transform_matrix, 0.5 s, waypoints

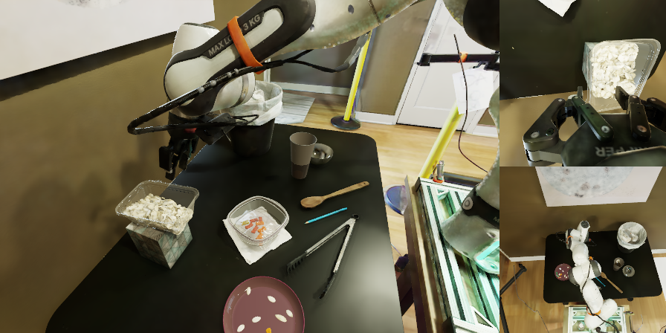R 745 175 245, 26 19 -95, -7 98 17, 58. Camera 364 560 628, 33 -73 -60, -92 -39 -3
matrix: -0.963 -0.073 0.259 0.745 -0.024 0.982 0.187 0.175 -0.268 0.174 -0.948 0.245; gripper: 0.058

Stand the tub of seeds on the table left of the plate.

matrix: -0.963 -0.070 0.262 0.766 -0.021 0.982 0.187 0.178 -0.270 0.174 -0.947 0.210; gripper: 0.048
